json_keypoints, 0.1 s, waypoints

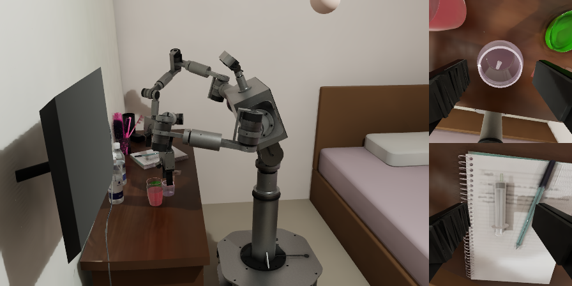R 609 -343 95, 12 8 -99, 53 -85 0, 71. L 523 58 78, 0 -1 -100, 22 -98 1, 72. Base. Camera 495 1690 848, -11 -93 -34, -99 12 0
{"right": {"points": [594.0, -352.7, 213.8, 584.9, -304.5, 95.2, 633.1, -381.6, 95.0]}, "left": {"points": [523.5, 59.9, 198.4, 532.9, 13.4, 79.0, 513.0, 103.2, 77.9]}, "base": [0.0, 0.0, 0.000]}

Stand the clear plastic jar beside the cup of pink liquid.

{"right": {"points": [593.4, -352.9, 213.5, 584.6, -304.7, 94.9, 633.5, -381.6, 95.0]}, "left": {"points": [523.2, 59.3, 185.6, 532.9, 13.7, 65.8, 512.6, 103.4, 65.3]}}
